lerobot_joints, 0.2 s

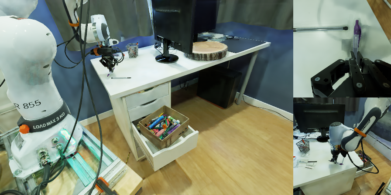R joints 24 34 12 -116 -16 149 17, 482 359 36, 2 1 -100, -52 86 -1, 11. Camera -33 -487 432, 58 59 -57, 66 -74 -9
{"j1.pos": 23.7, "j2.pos": 33.8, "j3.pos": 12.4, "j4.pos": -115.5, "j5.pos": -15.7, "j6.pos": 149.2, "j7.pos": 17.2, "grip.pos": 12}

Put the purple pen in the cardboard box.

{"j1.pos": 22.6, "j2.pos": 31.6, "j3.pos": 13.6, "j4.pos": -117.2, "j5.pos": -14.2, "j6.pos": 147.4, "j7.pos": 16.3, "grip.pos": 0}
